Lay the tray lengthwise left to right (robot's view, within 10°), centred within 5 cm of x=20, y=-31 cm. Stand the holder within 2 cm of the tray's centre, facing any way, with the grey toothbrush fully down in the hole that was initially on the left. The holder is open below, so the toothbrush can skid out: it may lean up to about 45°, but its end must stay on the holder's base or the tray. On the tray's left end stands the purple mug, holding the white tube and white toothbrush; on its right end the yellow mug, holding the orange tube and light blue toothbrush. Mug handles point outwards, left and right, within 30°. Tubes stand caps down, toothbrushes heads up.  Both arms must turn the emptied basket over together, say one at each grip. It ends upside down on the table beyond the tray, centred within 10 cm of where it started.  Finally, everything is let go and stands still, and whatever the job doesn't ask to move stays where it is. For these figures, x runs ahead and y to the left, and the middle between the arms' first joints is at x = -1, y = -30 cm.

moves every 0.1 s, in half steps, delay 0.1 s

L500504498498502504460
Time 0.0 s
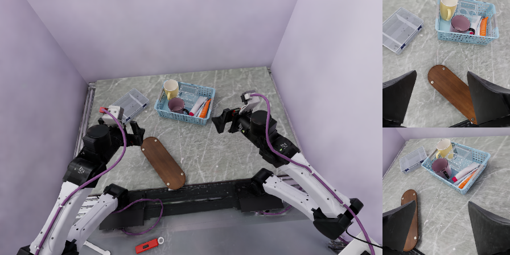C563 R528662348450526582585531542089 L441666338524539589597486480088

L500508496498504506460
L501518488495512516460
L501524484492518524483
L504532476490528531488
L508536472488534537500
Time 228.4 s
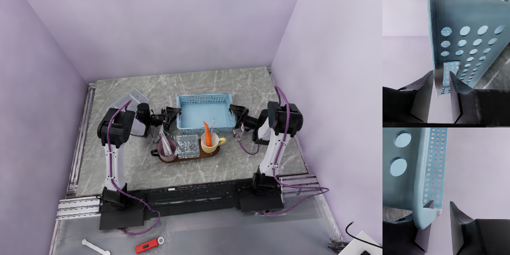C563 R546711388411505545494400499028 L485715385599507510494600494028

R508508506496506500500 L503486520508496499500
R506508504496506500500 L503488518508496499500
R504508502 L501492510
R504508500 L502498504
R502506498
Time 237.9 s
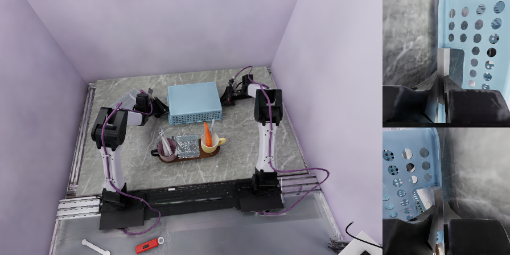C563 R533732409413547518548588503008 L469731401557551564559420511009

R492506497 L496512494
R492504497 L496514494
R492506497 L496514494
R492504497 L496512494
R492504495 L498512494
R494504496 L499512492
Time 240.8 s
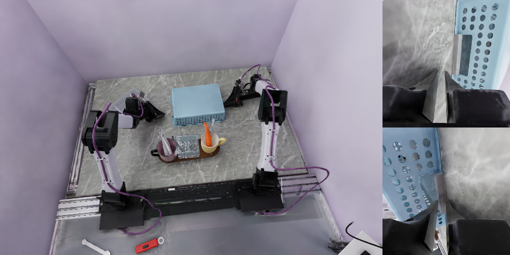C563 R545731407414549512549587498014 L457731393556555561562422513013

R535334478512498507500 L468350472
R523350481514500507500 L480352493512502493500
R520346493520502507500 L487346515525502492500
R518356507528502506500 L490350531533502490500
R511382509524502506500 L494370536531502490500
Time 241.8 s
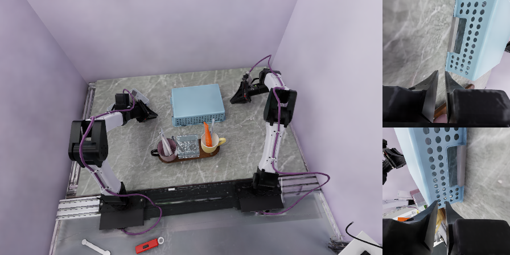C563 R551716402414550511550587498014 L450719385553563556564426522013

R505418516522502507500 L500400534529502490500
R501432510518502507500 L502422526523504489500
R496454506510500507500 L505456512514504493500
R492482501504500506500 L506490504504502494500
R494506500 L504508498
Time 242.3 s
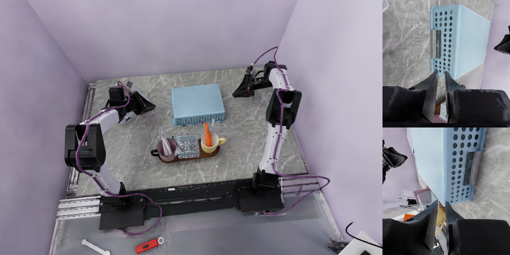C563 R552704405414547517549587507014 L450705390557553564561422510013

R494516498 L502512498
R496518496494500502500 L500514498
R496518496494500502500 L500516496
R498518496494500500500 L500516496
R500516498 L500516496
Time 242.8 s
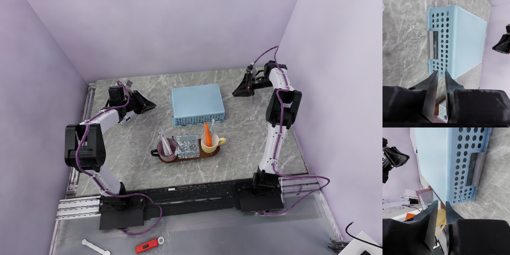C563 R552703405413546517547588507014 L450704390557551564560421509013

R500514500 L500516494
R502512500 L500516494
R502512500 L500516496
R502512500 L500512498
R500512500 L500508500
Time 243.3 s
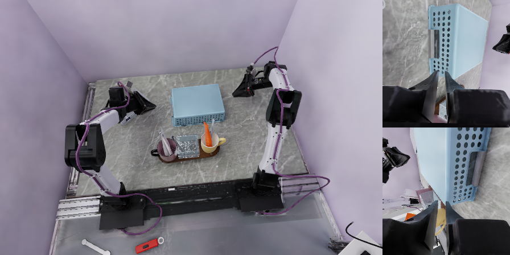C563 R552704404413546517547588506014 L450705390557552564560421510013

R500508500 L500506500
R500504500 L500504500
hold
hold
hold
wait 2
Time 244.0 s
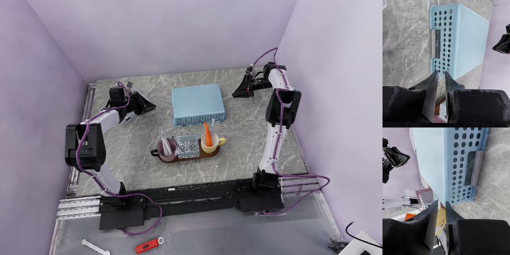C563 R552705404413546516547588505014 L450706390557552563560421511013

hold
hold
hold
hold
hold
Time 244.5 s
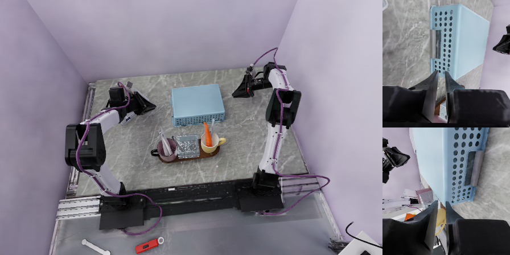C563 R552705404413546516547588505014 L450706390557552564560421511013

hold
hold
hold
hold
hold
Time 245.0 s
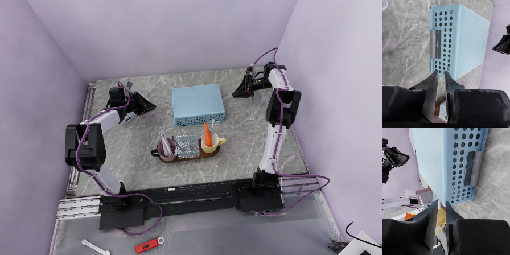C563 R552705404413546516547588506014 L450706390557552564560421511013

done
